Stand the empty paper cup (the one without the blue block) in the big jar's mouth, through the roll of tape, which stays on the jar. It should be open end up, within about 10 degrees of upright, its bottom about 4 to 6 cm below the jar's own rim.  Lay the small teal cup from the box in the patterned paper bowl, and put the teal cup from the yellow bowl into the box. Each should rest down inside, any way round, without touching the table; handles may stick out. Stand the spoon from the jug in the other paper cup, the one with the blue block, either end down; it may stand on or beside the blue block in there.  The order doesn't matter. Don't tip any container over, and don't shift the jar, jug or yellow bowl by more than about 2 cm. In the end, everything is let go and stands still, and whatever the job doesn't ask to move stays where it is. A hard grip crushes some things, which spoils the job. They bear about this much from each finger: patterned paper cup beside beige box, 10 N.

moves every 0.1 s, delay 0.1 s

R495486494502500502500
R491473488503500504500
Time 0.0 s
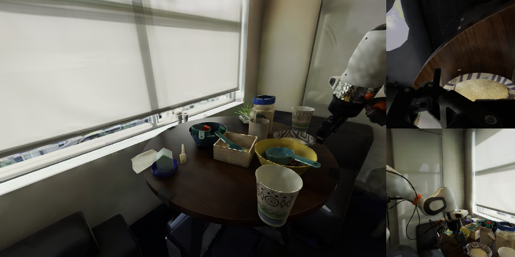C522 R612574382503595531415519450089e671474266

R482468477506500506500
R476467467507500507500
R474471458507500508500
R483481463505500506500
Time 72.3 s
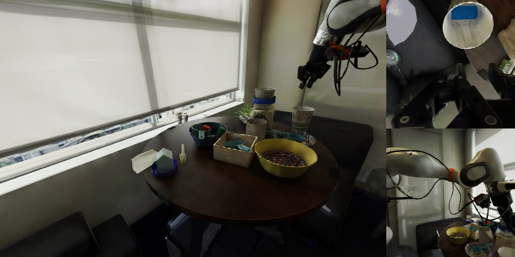C522 R623537437494595531402500481037e658474300

hold
hold
hold
hold
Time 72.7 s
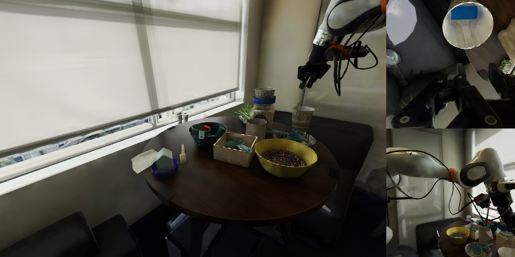C522 R623537437494595531402500481037e658474300

done
